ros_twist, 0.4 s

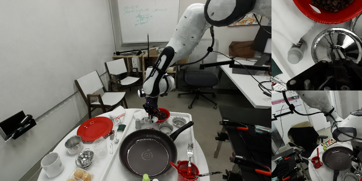R 577 -242 111, 6 7 -100, -93 37 -3, 2. Camera 415 448 669, 30 -84 -44, -95 -30 -8

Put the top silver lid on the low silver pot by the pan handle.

twist: {linear: {x: -0.102, y: 0.001, z: -0.021}, angular: {x: -0.20, y: -0.21, z: -0.02}}
gripper: {position: 0.000}
